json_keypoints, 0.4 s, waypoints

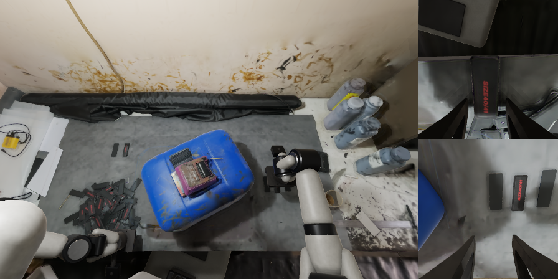R 461 -244 120, 0 1 -100, 33 -95 0, 38. L 99 215 13, 5 2 -100, -31 95 1, 37. Base. Camera 234 -67 822, 40 14 -90, 33 -94 0
{"right": {"points": [461.3, -244.4, 239.6, 451.9, -216.5, 119.7, 470.7, -271.1, 119.4]}, "left": {"points": [92.1, 212.5, 133.0, 89.8, 242.8, 13.4, 107.3, 188.2, 13.0]}, "base": [0.0, 0.0, 0.000]}

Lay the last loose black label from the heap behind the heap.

{"right": {"points": [461.3, -244.3, 239.5, 451.9, -216.4, 119.7, 470.8, -271.1, 119.4]}, "left": {"points": [92.1, 212.6, 133.0, 93.6, 230.8, 13.3, 103.5, 200.2, 13.1]}}
